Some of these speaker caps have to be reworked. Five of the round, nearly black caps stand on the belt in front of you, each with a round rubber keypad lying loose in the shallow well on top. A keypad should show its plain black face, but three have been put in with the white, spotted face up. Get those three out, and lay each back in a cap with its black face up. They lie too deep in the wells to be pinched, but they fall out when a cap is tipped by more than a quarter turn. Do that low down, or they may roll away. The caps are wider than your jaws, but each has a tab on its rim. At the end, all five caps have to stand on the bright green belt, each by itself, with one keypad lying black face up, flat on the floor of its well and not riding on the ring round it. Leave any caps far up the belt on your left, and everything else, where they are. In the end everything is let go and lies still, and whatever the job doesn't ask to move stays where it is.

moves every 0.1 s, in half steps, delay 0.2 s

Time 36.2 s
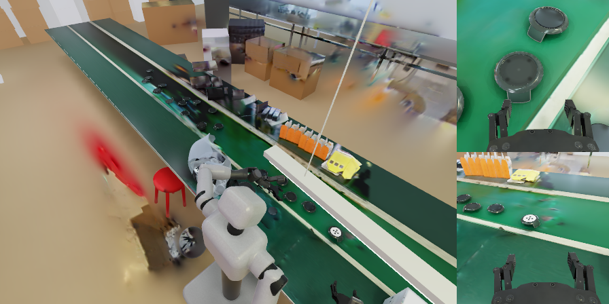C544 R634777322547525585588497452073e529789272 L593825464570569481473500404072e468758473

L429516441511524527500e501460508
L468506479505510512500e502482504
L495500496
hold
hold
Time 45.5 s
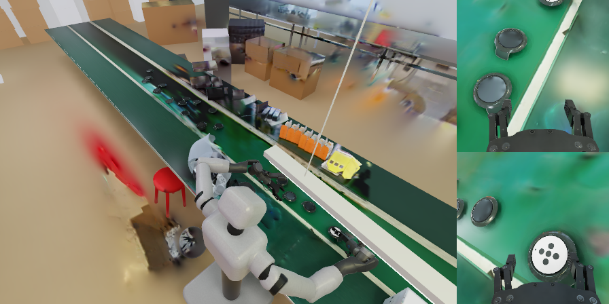C544 R672822407502561579586539468073e599785322 L592804458571564470461500408072e465749475

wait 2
R510502498e506492508
R524504494500494500500e519476527
R525504495503488500500e528464539
R513500500503490503500e521468534
R502500504e510484516
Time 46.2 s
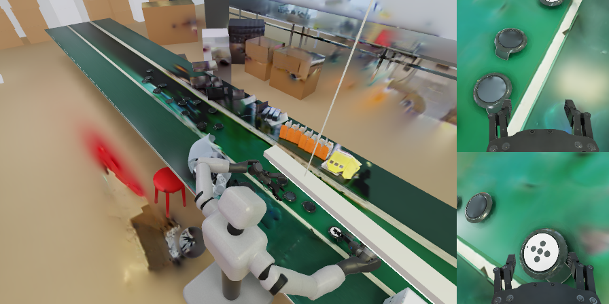C544 R675824405499562578588538471073e601783324 L592804458571564470461500408072e465749475

R499496507
R499498504
hold
hold
hold
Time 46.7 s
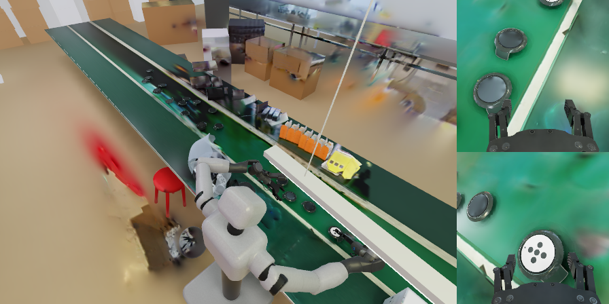C544 R676824406497562579588539473073e603780327 L592804458571564470461500408072e465749475

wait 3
R495510496500500500494
R489520491500500500494
R489520491
R494520495
R498522499e503500487
R497520497e504496485
R487516487
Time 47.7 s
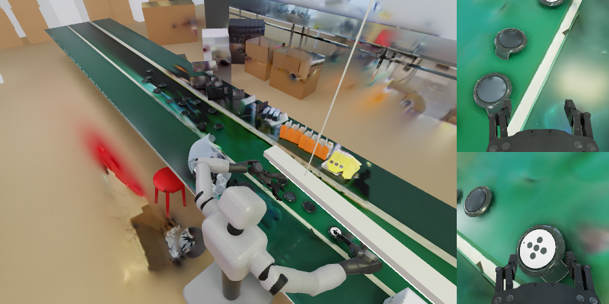C544 R674827406497560580588540474067e601782326 L592804458571564470461500408072e465749475

R477506486
R481502489
R481502489
R476500491e487516466
R478500492e490510465
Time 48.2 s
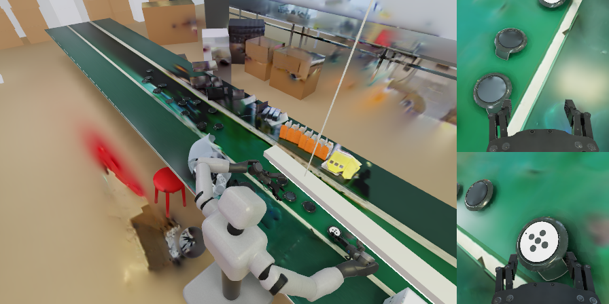C544 R669830404496561579588540474067e599786321 L592804458571564470461500408072e465749475

R478506492
R476504498
R476502498
R478500498
R480498502e494504479
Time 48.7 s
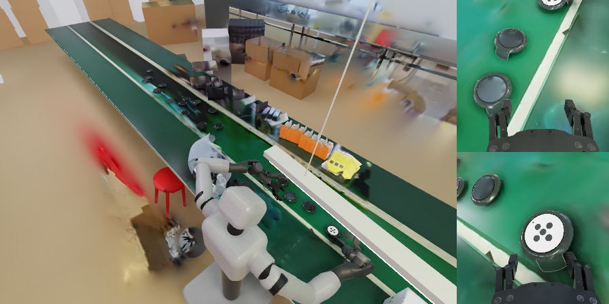C544 R663830403497562579588539473067e596789315 L592804458571564470461500408072e465749475

R486500501e498500480
R492492491498500496500
R496476489498500493500
R502480488499502486500
R506494487499506479500
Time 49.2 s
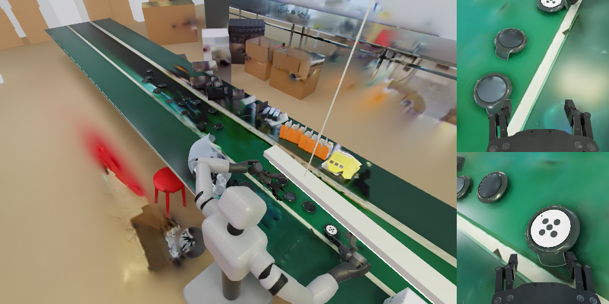C544 R660828403497562579589538473067e592791311 L592804458571564470461500408072e465749475

R503504487499506479500
R498502493500502484500
R501500493498502483500
R502502491498504480500
R502502491499506479500
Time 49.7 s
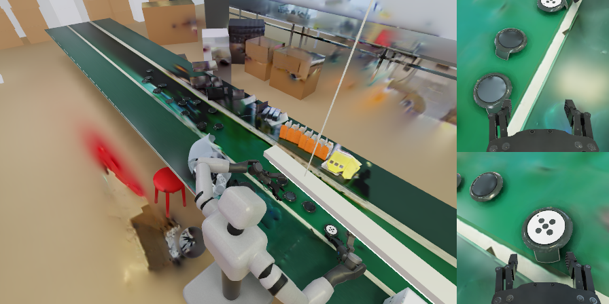C544 R661827401511562578593521470067e587795307 L592804458571564470461500408072e465749475

R501502493501504483500
R499500492500504484500
R503502490498504480500
R501502493499504479500
R499502494501502490500
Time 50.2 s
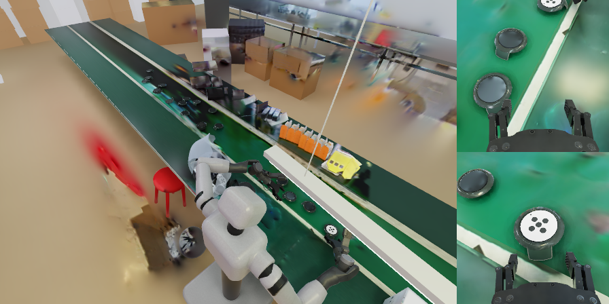C544 R662827399525559577594504466067e581798305 L592804458571564470461500408072e465749475

R497500497
R503498497
R503498497
R503498497
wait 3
R501508508
R500516516
R498522522500498500500
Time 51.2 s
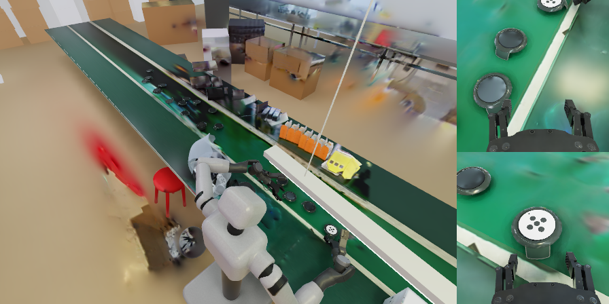C544 R663828399529557577594500465067e578800304 L592804458571564470461500408072e465749475

R497518519
R500520513
R501524511
R498522506499498502494
R496516505499498502494
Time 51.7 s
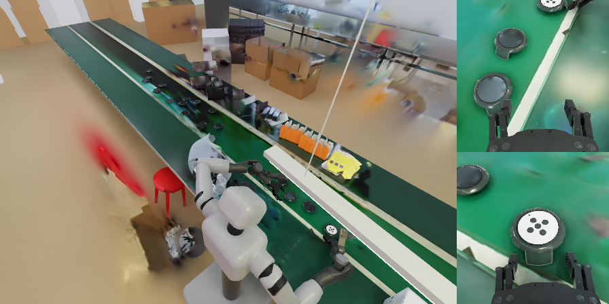C544 R663833402528557577594500465067e578800306 L592804458571564470461500408072e465749475

R497508503500500500460
R499506502498500499460
R496506502499500502460
R494506501499500502462
R496506502499500502462
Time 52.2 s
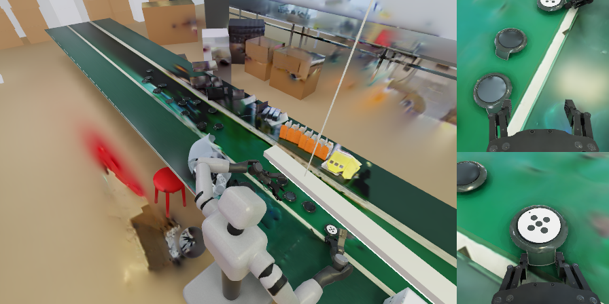C544 R663834402528557577594500466039e579800307 L592804458571564470461500408072e465749475

R496506502499500502462
R491492498503494500490
R487478497507490498490
R477460484511482491490
R466446475513474482490
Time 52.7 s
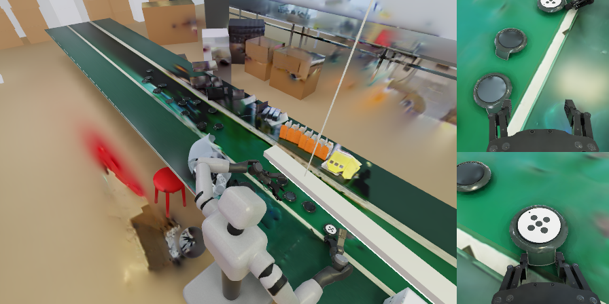C544 R661833403525556579595501469039e578800304 L592804458571564470461500408072e465749475

R454448462512472479490
R441448458514472477490
R436448455514474477490
R436448455515474479490
R466468472509486486490
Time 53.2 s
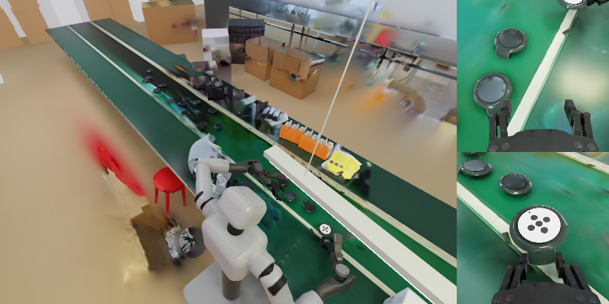C544 R647820395512542590599486494039e574798293 L592804458571564470461500408072e465749475

R496490489
R504494498
R504494498
R504494498
R504494498
R503496500
hold
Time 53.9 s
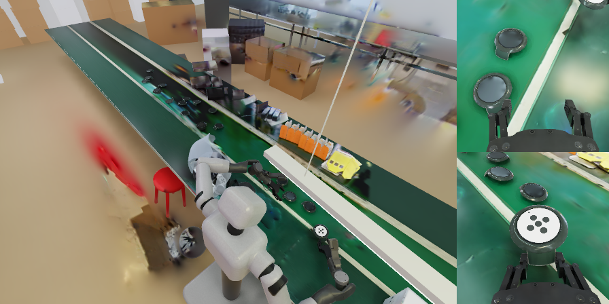C544 R642817391508538592598481499038e571797287 L592804458571564470461500408072e465749475

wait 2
R500498500498482459490
R500498500493466418490
R497506500489462407490
R494508501490460406490
R496508499492460407490
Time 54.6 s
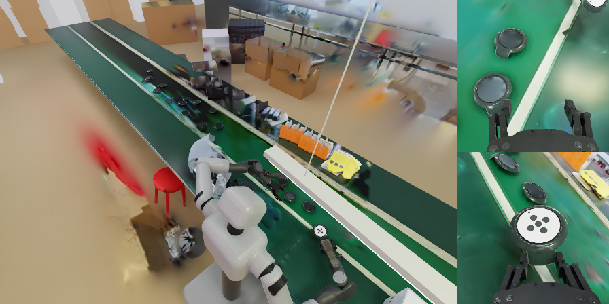C544 R643815391509537592575436518038e572795285 L592804458571564470461500408072e465749475

R496508499490462409490
R496506499490462409490
R496500502492460407490
R497498503493460406490
R497496503494458398490
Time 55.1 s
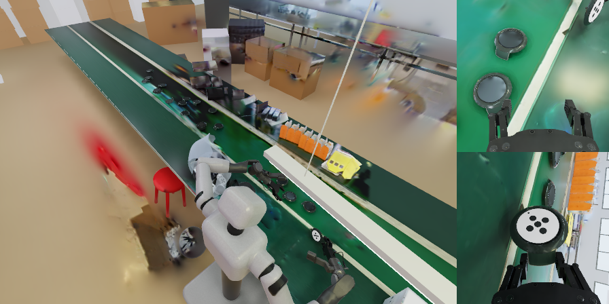C544 R643817391508538592491408539038e575792282 L592804458571564470461500408072e465749475

R493498502492462415490e531450450
R484506500491468435490e531450453
R484510500495484475490
R490508502
hold
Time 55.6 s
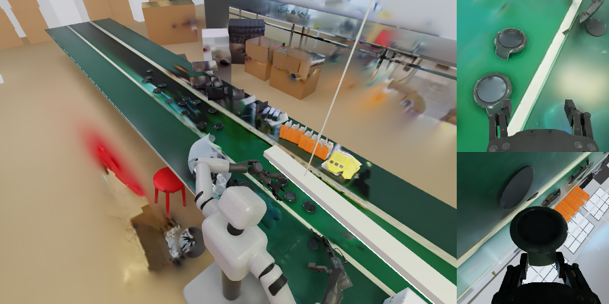C544 R643816391508537592436431533038e577788278 L592804458571564470461500408072e465749475

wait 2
R500502500503516537490
R500502500505530575490
R502496501509534583490
R507492501510536581490e497508510
R506498499508536587490e511486483
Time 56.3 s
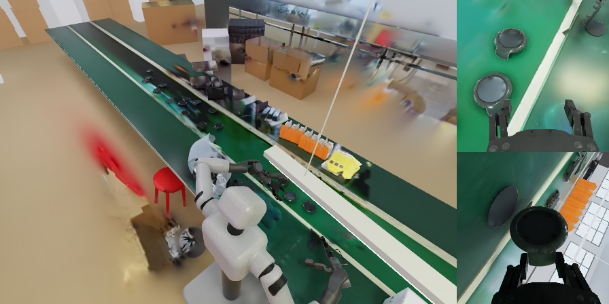C544 R642817391507538592476411539038e575792282 L592804458571564470461500408072e465749475

R499508494504536595490e508486484
R494512498506538599490
R494508498506536596490
R494506501508534587490
R499500502508534585490
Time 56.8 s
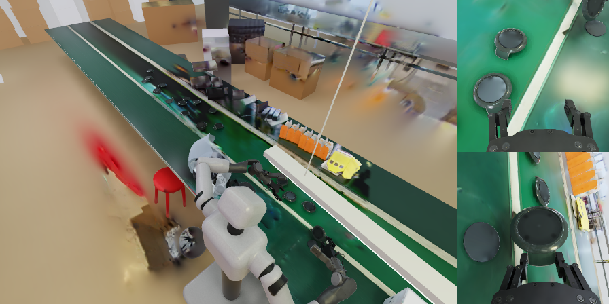C544 R643816391508538592560424526039e574793284 L592804458571564470461500408072e465749475

R497498500508534585490
R502496501509534583490
R509502508504524548490
R521508512498512514490
R523512514496510507490
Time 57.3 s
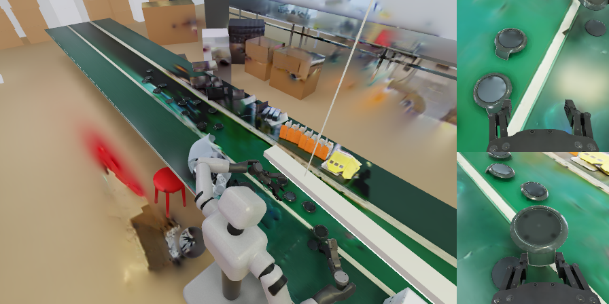C544 R643817391509539592598481498039e571797288 L592804458571564470461500408072e465749475

R521516515495510509490
R518516515495508509490
R517514514496508507490
R518514515496510507490
R518516515496510507490
